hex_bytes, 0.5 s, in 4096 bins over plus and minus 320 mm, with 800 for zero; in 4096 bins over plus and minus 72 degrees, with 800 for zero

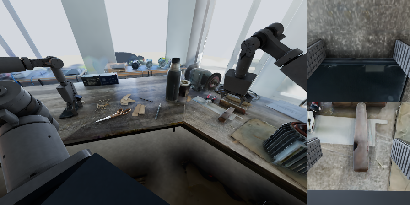R 425 323 476, 38 86 33, 65 0 -76, 81. L -510 456 549, 1 100 0, 20 0 -98, 80. Base. Head 29 35. Camera 460, 0 58 82, 100 0 0

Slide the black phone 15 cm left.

8008008008008008000007708178017FE8008C9008800800800800800
